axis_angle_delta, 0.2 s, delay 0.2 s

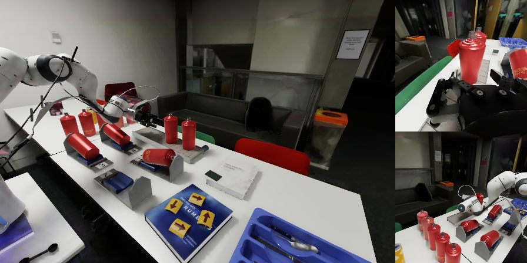R 755 34 156, 42 -86 -29, -90 -44 -1, 87. Camera 107 -782 570, 72 56 -41, 62 -79 2

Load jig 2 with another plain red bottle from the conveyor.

position: 0.1 -0.3 -0.5; rotation: 0.75 0.63 -0.21 2.6
